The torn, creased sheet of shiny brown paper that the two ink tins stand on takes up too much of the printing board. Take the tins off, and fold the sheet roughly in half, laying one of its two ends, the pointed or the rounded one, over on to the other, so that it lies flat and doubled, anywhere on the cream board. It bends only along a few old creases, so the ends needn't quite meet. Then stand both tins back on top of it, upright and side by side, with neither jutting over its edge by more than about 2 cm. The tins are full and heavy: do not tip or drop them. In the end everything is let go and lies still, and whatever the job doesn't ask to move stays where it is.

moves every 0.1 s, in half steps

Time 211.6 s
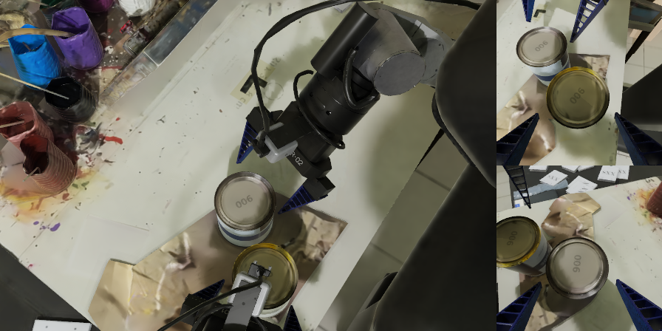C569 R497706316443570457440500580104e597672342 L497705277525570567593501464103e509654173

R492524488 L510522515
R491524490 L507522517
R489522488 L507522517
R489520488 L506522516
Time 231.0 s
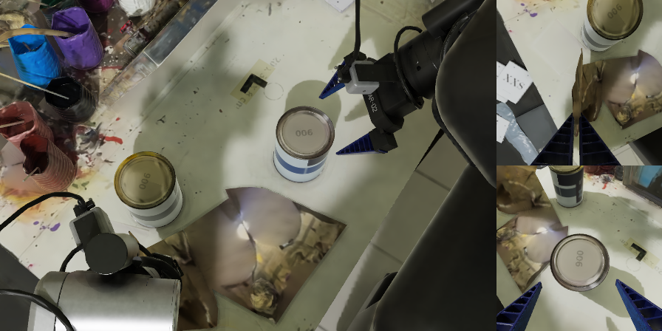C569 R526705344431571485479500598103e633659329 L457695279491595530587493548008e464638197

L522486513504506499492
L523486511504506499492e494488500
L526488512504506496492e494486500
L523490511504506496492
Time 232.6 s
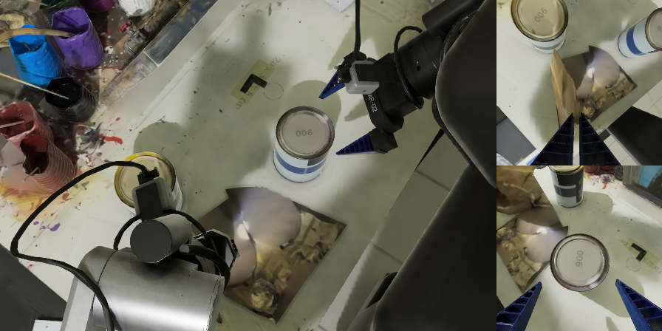C569 R526705344431571485479500598103e633659329 L477691288507592538593480531008e463640202

L529502512502506496492
L526504512502508496492
L526504512502508496492
L526506512500506494492
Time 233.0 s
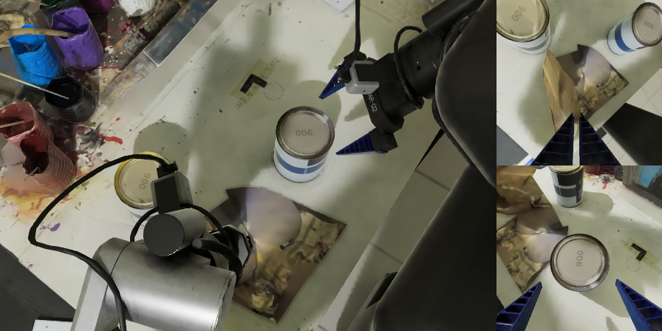C569 R526705344431571485479500598103e633659329 L484692290513592538594476526008e463643205

L526506512500506494492
L525508513500506494492
L526508512500506494492
L526508512500506494492e498504513
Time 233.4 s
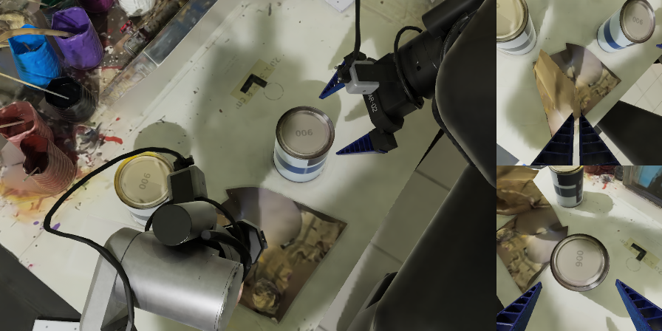C569 R526705344431571485479500598103e633659329 L489693293518591538594472522008e464645208

L523508511500506494492
L523512511499506496492
L523514511500506494492
L523514511500506494492
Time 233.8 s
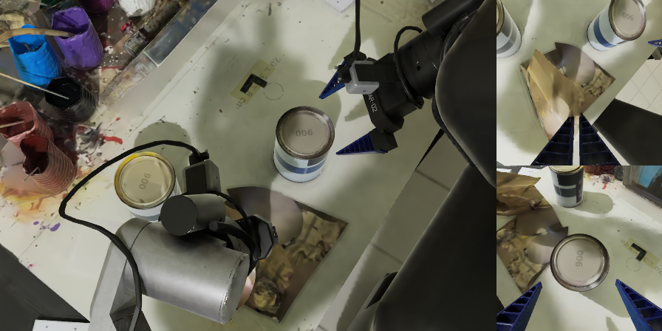C569 R526705344431571485479500598103e633659329 L494696295523590537593469518008e464647211

L524514509498504494492
L522514510498506494492
L519516510499506496492
L521518508500504494492
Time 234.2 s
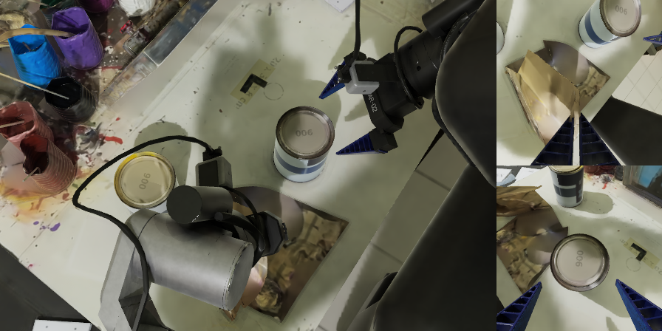C569 R526705344431571485479500598103e633659329 L499699297528589535593465514008e465649214

L522516510499504493492
L521520508498506494492
L521520508498506494492
L518520508498504494492
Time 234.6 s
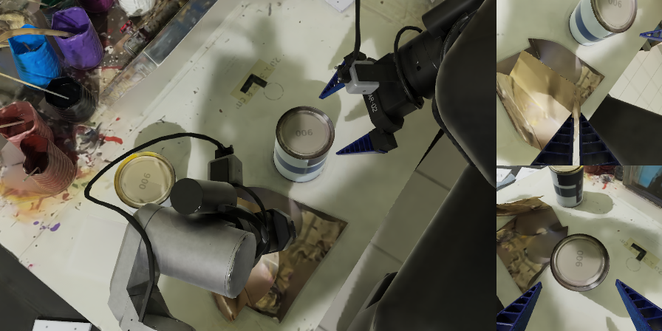C569 R526705344431571485479500598103e633659329 L503702298533589533592462512008e466652216

L518520508498504494492
L516520510498504494492
L515522508498504494492
L517522507499504493492
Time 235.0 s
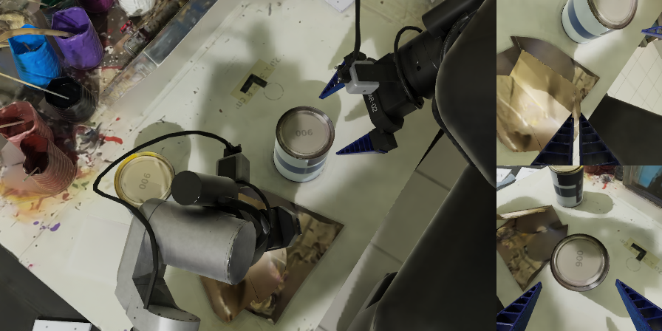C569 R526705344431571485479500598103e633659329 L506707300538587530590458509008e468655219

L517522507498504491492
L515524505496502493492
L514524507496502493492
L514526507496504493492
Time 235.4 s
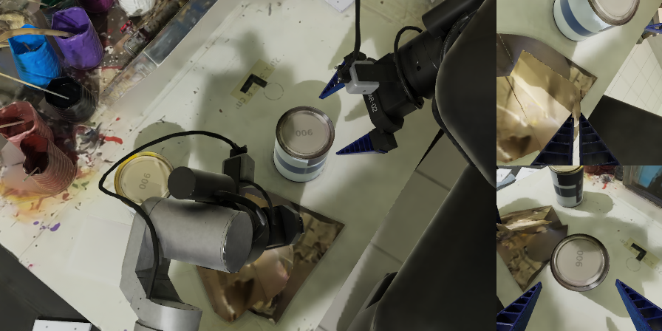C569 R526705344431571485479500598103e633659329 L509712301544586527588453508008e470657221

L514526507498504494492
L512524505498502494492
L511524504495502494492
L511528504495502494492
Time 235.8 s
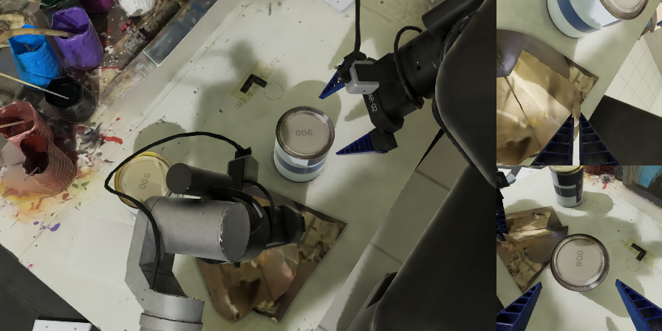C569 R526705344431571485479500598103e633659329 L512717302548585524586449507008e471659224

L511526506498502494492
L510526505496502496492
L510528502495502497492
L507528502495502497492
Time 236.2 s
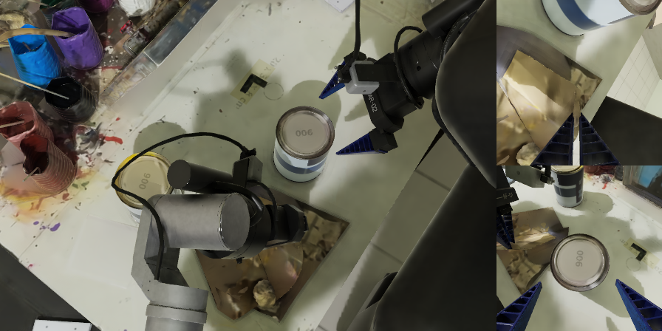C569 R526705344431571485479500598103e633659329 L514722303551583521584447507008e473661227

L504530502
L504530502494500500492
L507528502493500498492
L505528503
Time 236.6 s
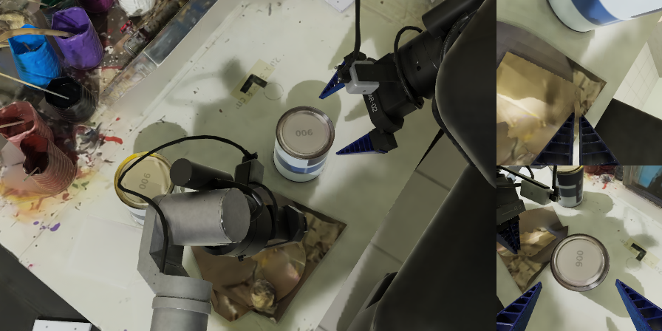C569 R526705344431571485479500598103e633659329 L515728304552584518584446509008e475662230

L504526502496502498492
L503514500497500500518
L500504500499500501518
L501500499500500500513
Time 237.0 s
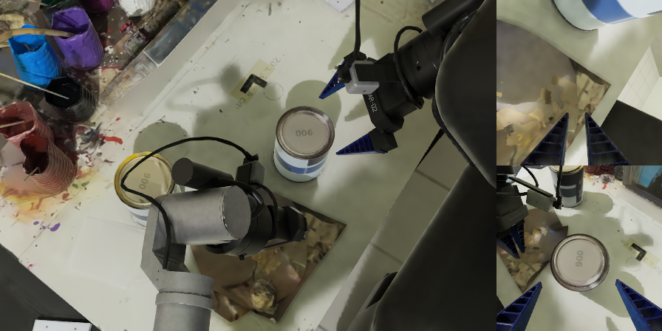C569 R526705344431571485479500598103e633659329 L515731304552584516584446509024e476663231

hold
hold
hold
hold
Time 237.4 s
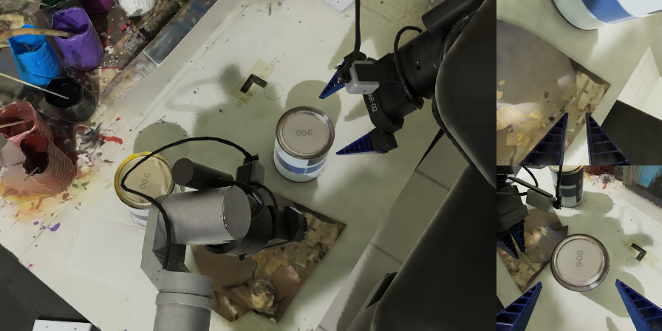C569 R526705344431571485479500598103e633659329 L515731304552584516584446509025e476663231

L497488500500500500540
L493476498500500500540
L489472499500500500540
L492474499500500500540
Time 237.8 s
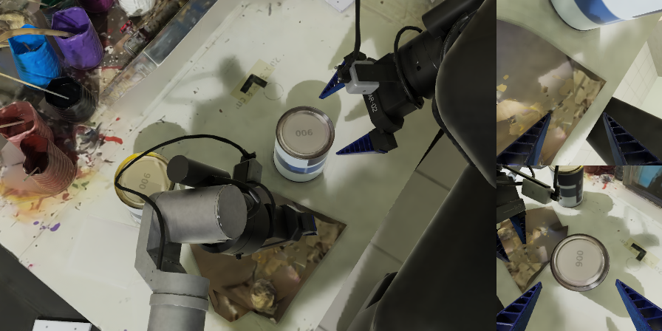C569 R526705344431571485479500598103e633659329 L514727303553584516583446510080e474662230

L492474499501502501531
L490472498501502501514
L489472499
L490474501
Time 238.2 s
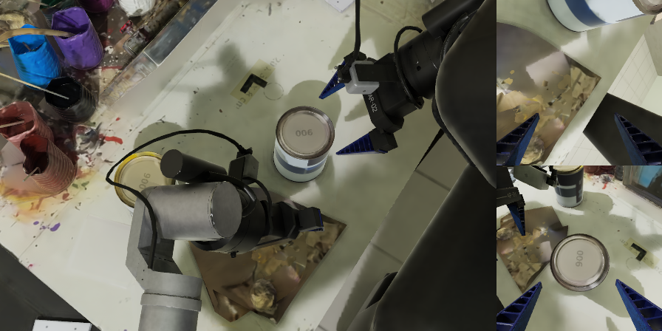C569 R526705344431571485479500598103e633659329 L513721303552584516584446509102e472660230

L492474499
L490472498
L493482501
L497494503e504504502
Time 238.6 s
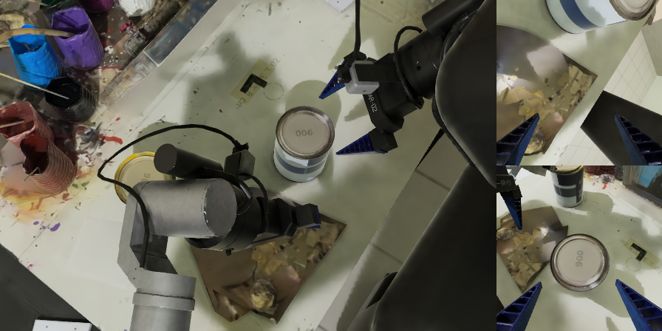C569 R526705344431571485479500598103e633659329 L511717303552584516584446509102e471658230

Le506506500
hold
hold
hold
L500502500e501502499
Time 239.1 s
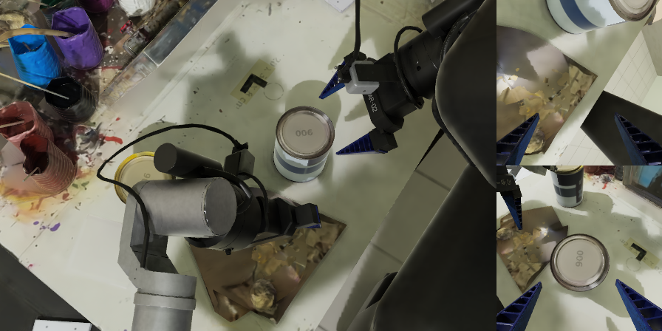C569 R526705344431571485479500598103e633659329 L511717303552584516584446509102e472659230

L497506503501498504500e506506498
L493512507504496510500e512512495
L491514511506496513500e516516494
L488516513509496516500e519520494
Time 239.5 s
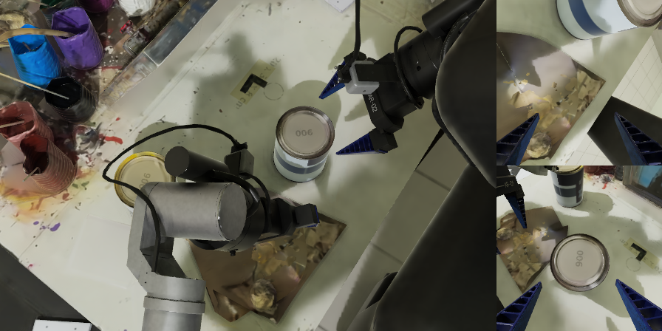C569 R526705344431571485479500598103e633659329 L509720305544587520588454509102e474662229

L483514520509492519500e523522493
L479510524511488522500e529524493
L471506528514486525500e533526489
L466500530514484525500e536528489
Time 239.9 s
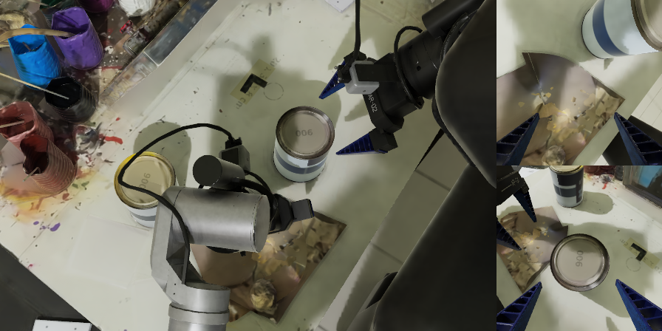C569 R526705344431571485479500598103e633659329 L502722310525592532594470514102e480667227

L458490531517480525500e539528490
L451480530518474527500e541526486
L445472525520472525500e542524484
L441464520520470525500e543524486
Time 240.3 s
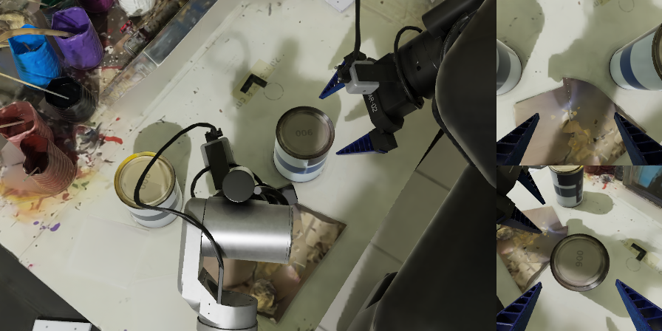C569 R526705344431571485479500598103e633659329 L492719316501589545595485527102e488671225

L436460512518466524500e543522489
L436456503519466521500e542518487
L434454492517466519500e540516488
L439454485515468516500e537514491
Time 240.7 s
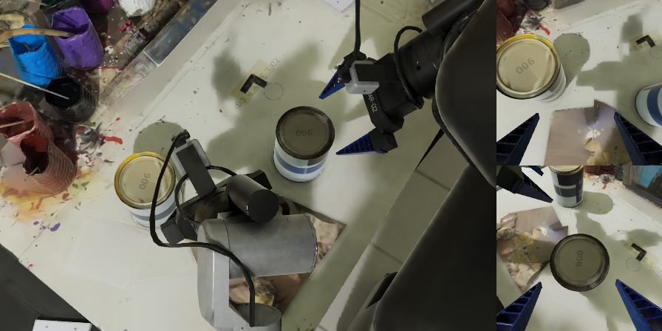C569 R526705344431571485479500598103e633659329 L475708316470579553585497552102e497676222

L443456481513470515500e533510492
L449460478512472513500e529508493
L460468476509476510500e523506496
L473478481505484506500e517504495
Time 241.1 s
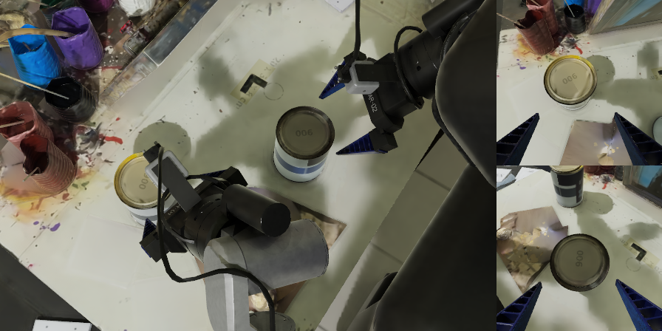C569 R526705344431571485479500598103e633659329 L465700312453572552574500567102e503677220

L485488489503492503500e510502499
L493494495e504502499
hold
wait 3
R493502501 L494506505
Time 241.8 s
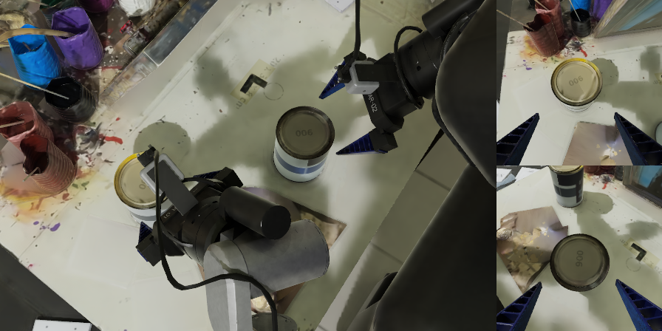C569 R526705344431571485479500598103e633659329 L463699311451571551572500569102e503678220

R487506501 L488512511
R486510499 L485516516
R487512498 L485514519e469490504
R487514498 L485514516e463488503
